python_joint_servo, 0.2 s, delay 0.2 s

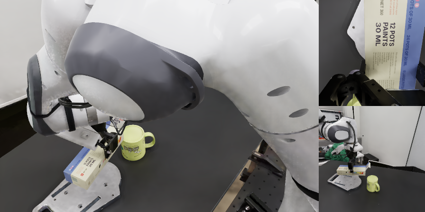R joints 40 39 -36 -124 49 151 44, 553 -5 155, 4 1 -100, 98 22 5, 72. Camera 58 344 851, 45 -59 -67, -80 -60 0
arm.servo_j([0.690, 0.681, -0.633, -2.162, 0.851, 2.633, 0.766])
arm.gripper.move(0.072)

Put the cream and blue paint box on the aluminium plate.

arm.servo_j([0.638, 0.833, -0.540, -1.980, 0.794, 2.595, 0.749])
arm.gripper.move(0.053)
